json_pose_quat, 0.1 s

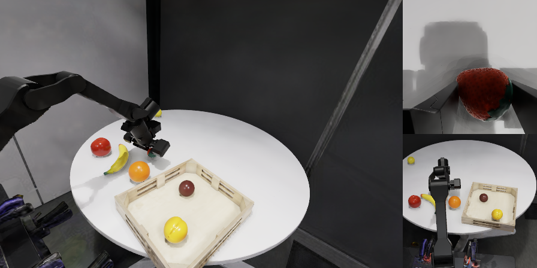R 551 88 32, 46 9 -89, 15 -99 -2, 39. Camera 127 -410 475, 75 47 -47, 58 -81 11
{"arm": {"position": [0.551, 0.088, 0.032], "rotation": [0.026, -0.968, -0.072, -0.238], "gripper": 0.039}}

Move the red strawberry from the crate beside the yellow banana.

{"arm": {"position": [0.551, 0.088, 0.026], "rotation": [0.024, -0.968, -0.070, -0.239], "gripper": 0.031}}
